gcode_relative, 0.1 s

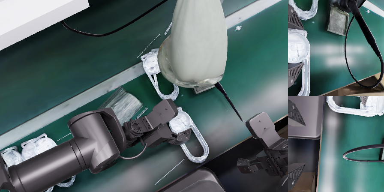R 103 -320 50, 20 -1 -98, 8 -100 2, 81. L 290 -194 30, 2 -67 -75, -100 -1 -2, 71. Camera 146 11 1051, 25 -14 -96, -49 -87 0

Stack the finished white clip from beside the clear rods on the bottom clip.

T1 G91 G1 X0.0 Y0.0 Z0.0 A0.0 B0.0 C0.0 S81.6
T2 G91 G1 X-0.3 Y-0.7 Z-0.3 A0.0 B0.0 C0.0 S57.2
